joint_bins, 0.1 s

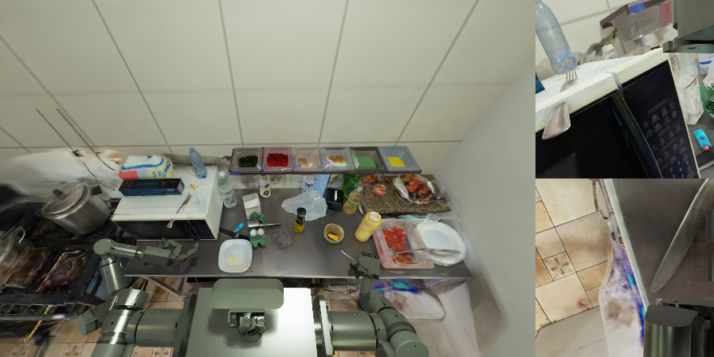R joints -133 81 -99 131 112 41 56, 305 -539 39, -12 -4 -99, -57 82 3, 72, tips -59 -52 145, -79 -133 144, -56 -154 142, -6 -90 64. L joints -85 -43 -131 94 -119 -125 -22, 367 437 273, 93 2 -36, 2 -100 -1, 129, tips -62 47 147, -95 192 126, -73 218 120, -11 105 32. Camera -55 -61 1267, 64 3 -77, 2 -100 -3

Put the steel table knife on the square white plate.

128 128 128 127 127 127 129 154 128 128 128 128 128 128 128 128 128 128 128 128 128 128 128 128 128 128 128 255 128 128 128 128 128 128 128 128 128 128 128 128
